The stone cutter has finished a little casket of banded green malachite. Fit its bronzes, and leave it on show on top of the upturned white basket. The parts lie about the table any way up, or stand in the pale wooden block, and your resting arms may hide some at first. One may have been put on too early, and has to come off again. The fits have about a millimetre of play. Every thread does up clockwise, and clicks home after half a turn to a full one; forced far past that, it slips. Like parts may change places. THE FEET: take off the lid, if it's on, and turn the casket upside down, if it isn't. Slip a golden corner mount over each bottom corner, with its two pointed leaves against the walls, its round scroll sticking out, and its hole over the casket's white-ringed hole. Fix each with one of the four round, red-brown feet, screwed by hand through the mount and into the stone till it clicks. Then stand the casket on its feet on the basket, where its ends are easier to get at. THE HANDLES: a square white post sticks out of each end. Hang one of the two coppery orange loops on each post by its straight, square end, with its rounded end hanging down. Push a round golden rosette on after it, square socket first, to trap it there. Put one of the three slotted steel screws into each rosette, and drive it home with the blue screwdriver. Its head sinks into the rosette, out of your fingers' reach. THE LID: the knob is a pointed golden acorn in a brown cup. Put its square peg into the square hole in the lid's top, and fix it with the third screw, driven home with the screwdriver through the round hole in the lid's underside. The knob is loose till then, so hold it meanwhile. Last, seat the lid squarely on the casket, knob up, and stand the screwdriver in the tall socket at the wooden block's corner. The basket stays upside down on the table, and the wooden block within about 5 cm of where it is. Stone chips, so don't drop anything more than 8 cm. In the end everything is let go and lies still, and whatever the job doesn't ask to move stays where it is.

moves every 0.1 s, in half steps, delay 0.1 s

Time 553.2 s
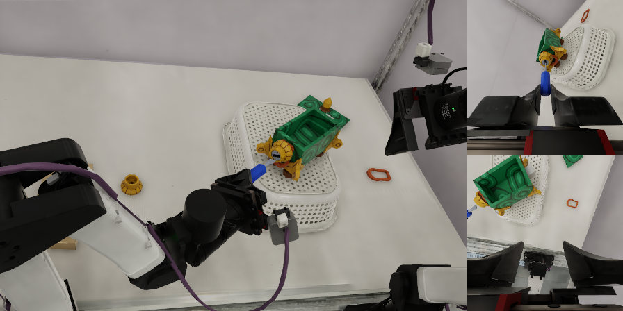C545 R602617382480582554594501533091 L536639371565500576536588468021

L498508502
L500508500
L500504500
hold
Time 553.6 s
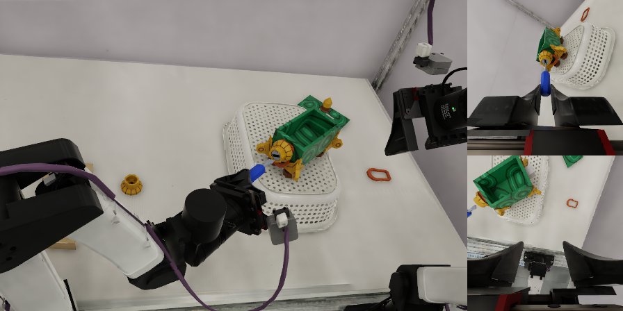C545 R602617382480582554594501533091 L536639371565502576535588468021

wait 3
L504500501
L506502501500504500490
L509502507500508502490
L512502512500510502490
L514500516500510502490
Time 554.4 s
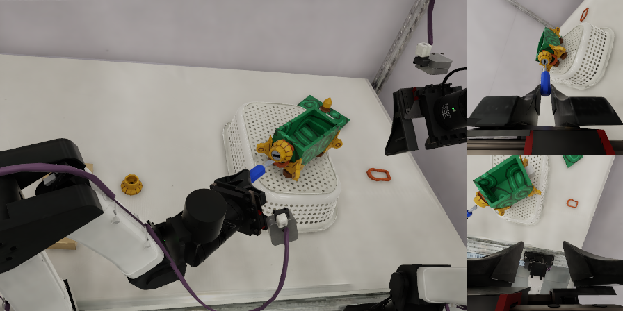C545 R602617382480582554594501533091 L536640370566502575535588467021

L510498524500508502490
L511496522
L511492520502504500490
L514490516
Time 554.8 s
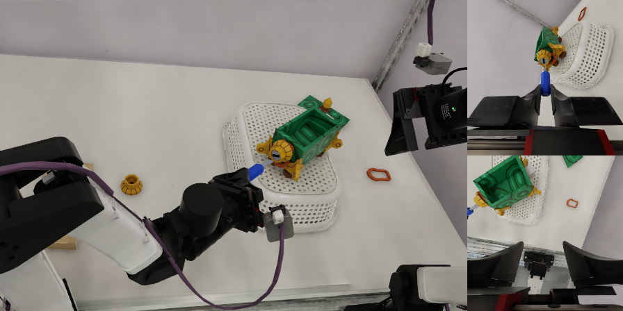C545 R602617382480582554594501533091 L535641372567504574533588465021

L514488512
L512488512
L512486512
L512486512
